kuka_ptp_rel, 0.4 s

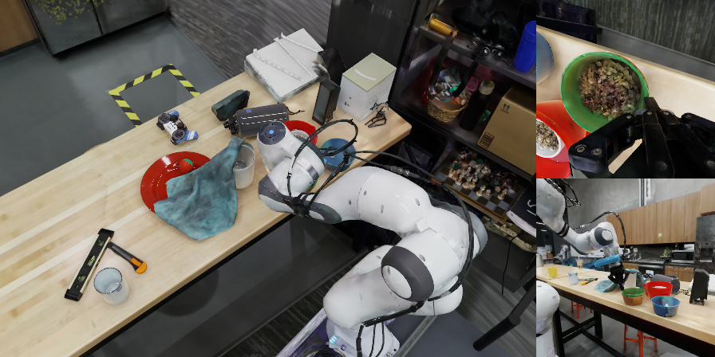R joints -6 -31 -5 -151 -19 124 -6, 374 -121 72, 2 -24 -97, -10 96 -24, 2. Camera -121 493 1246, 39 -42 -82, -73 -69 0

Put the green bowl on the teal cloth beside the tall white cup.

PTP_REL {A1 0.37, A2 -1.33, A3 0.21, A4 3.50, A5 0.71, A6 -4.79, A7 -0.99}
GRIP(0.4)
